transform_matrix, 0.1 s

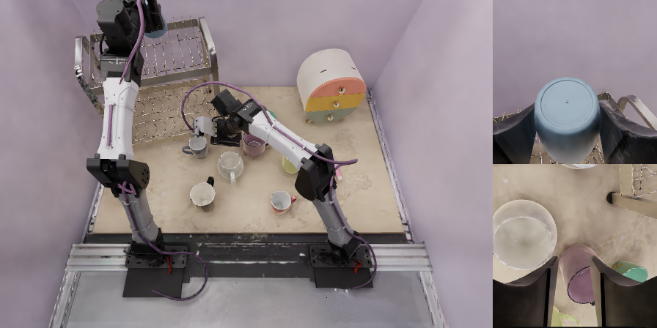R 379 72 149, 25 41 -88, 96 3 29, 36. L 574 286 514, 99 -3 12, -3 -100 0, 63. Camera -169 15 954, 49 -1 -87, 0 -100 1
right matrix: -0.144 0.957 0.253 0.379 0.913 0.030 0.407 0.072 0.382 0.289 -0.878 0.149; gripper: 0.036
left matrix: -0.123 -0.032 0.992 0.574 0.006 -0.999 -0.032 0.286 0.992 0.002 0.123 0.514; gripper: 0.063

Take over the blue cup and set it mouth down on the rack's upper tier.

right matrix: -0.138 0.961 0.240 0.376 0.923 0.037 0.383 0.066 0.359 0.274 -0.892 0.141
left matrix: -0.114 -0.031 0.993 0.575 0.006 -1.000 -0.031 0.286 0.993 0.003 0.114 0.511; gripper: 0.022
